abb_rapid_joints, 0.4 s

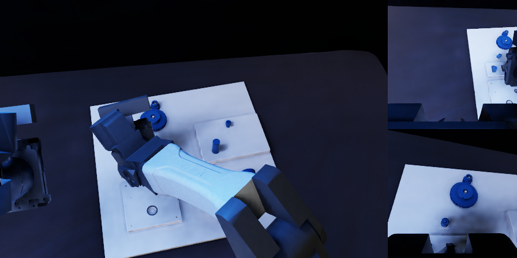R joints 37 132 101 -18 29 19, 484 32 39, 75 -4 -66, 7 -99 13, 9. L joints -9 81 73 -43 -6 -7, 346 210 190, 63 1 -78, 2 -100 0, 23. Camera -3 3 823, 57 -9 -82, -15 -99 0
T_ROB_R: MoveAbsJ [37.5,132.3,100.7,-17.8,29.1,19.0], vmax, fine, tool0;
T_ROB_R: g_MoveTo 9.4;
T_ROB_L: MoveAbsJ [-8.7,81.2,72.9,-43.2,-6.1,-7.4], vmax, fine, tool0;
T_ROB_L: g_MoveTo 22.7;

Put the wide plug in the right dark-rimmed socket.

T_ROB_R: MoveAbsJ [37.0,133.7,102.8,-18.6,28.4,18.4], vmax, fine, tool0;
T_ROB_R: g_MoveTo 0.0;
